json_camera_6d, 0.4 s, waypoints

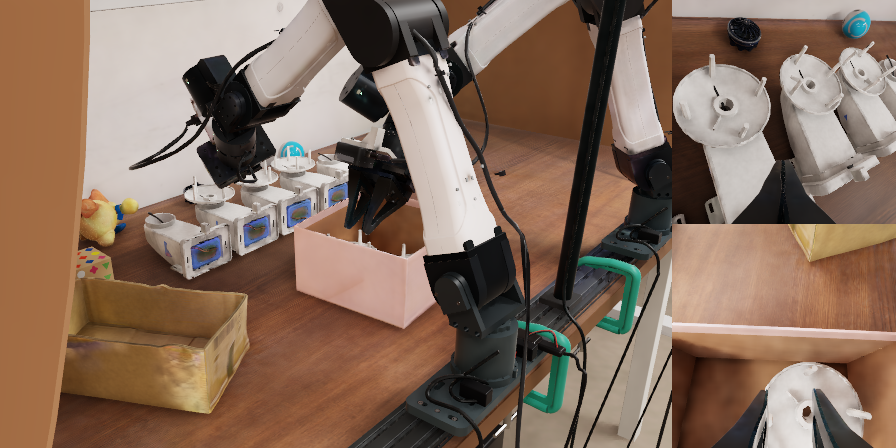R 32 -1 941, -43 87 -24, -82 -27 50, 24. L -154 -86 1088, -11 23 97, 85 -48 21, 0. Camera 480, -1 -92 -40
{"right": {"position": [0.032, -0.001, 0.941], "rotation": [-0.373, -0.409, -0.833, -0.823, -0.268, 0.500], "gripper": 0.024}, "left": {"position": [-0.154, -0.086, 1.088], "rotation": [-0.516, -0.844, 0.148, 0.850, -0.483, 0.212], "gripper": 0.000}}

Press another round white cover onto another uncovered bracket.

{"right": {"position": [0.045, 0.031, 0.952], "rotation": [-0.420, -0.389, -0.820, -0.826, -0.209, 0.523], "gripper": 0.024}, "left": {"position": [-0.153, -0.086, 1.088], "rotation": [-0.513, -0.844, 0.153, 0.852, -0.480, 0.209], "gripper": 0.000}}
